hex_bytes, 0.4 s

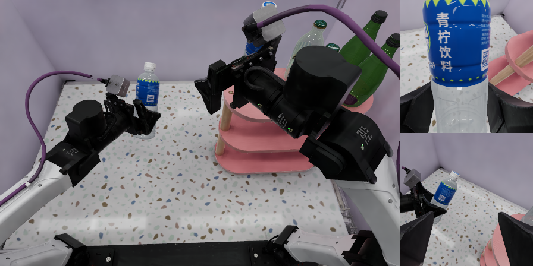R 41 322 351, -60 6 80, 80 -1 60, 86. L -139 548 429, 51 19 84, 85 -25 -46, 62. Camera 838, 1 84 55, 100 -2 0

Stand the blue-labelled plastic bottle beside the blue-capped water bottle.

8207288D588C7F57FC000AA6ACB81C510AFB8CDC21
